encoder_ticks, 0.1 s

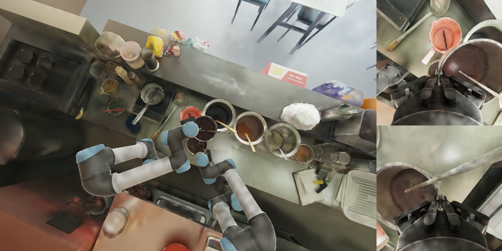R joints -138 -90 136 -139 -91 102, 199 24 80, 5 2 -100, -87 -50 -5, 5. L joints -231 -109 116 -100 -90 -91, 332 135 292, 3 -4 -100, 64 -76 5, 5. Camera 252 135 1257, 12 4 -99, 35 -94 0
476,1027,3596,464,1016,3208,5,-580,804,3371,910,1025,1014,5

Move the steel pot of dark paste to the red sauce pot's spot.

482,1062,3588,438,1016,3214,0,-580,804,3371,910,1025,1014,0
